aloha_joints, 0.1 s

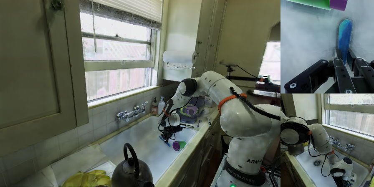R joints -32 66 -1 -90 4 158 -17, 536 -350 -157, 0 0 -100, 32 95 0, 17. Camera 13 621 609, 64 -72 -28, -74 -67 3
[-0.559, 1.148, -0.016, -1.573, 0.067, 2.757, -0.304, 0.19]

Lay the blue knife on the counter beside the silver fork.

[-0.531, 1.122, -0.028, -1.535, 0.067, 2.687, -0.275, 0.00]
